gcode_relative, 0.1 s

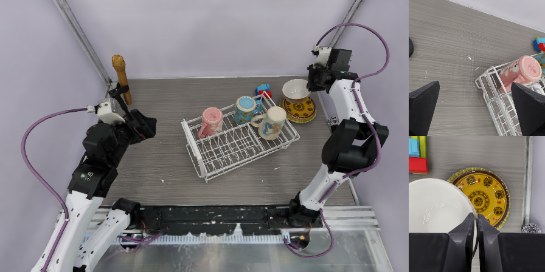R 499 -415 198, 75 -5 -66, 2 -99 11, 6. L 265 237 288, 96 -14 -25, -3 -92 39, 89. Camera -113 16 856, 49 2 -87, -1 -100 -2

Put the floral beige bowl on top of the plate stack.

T1 G91 G1 X0.0 Y-7.6 Z-8.7 A1.5 B0.0 C-0.9 S0.0
